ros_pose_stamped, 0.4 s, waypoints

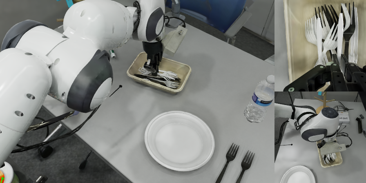R 763 130 44, 2 -10 -99, -97 -26 0, 11. Camera 107 -338 841, 50 43 -75, 65 -76 0
pose: {position: {x: 0.7628, y: 0.1300, z: 0.0440}, orientation: {x: 0.793, y: -0.606, z: 0.041, w: 0.033}}
gripper: {position: 0.0110}

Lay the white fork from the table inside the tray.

pose: {position: {x: 0.7609, y: 0.1311, z: 0.0439}, orientation: {x: 0.794, y: -0.606, z: 0.039, w: 0.033}}
gripper: {position: 0.0000}
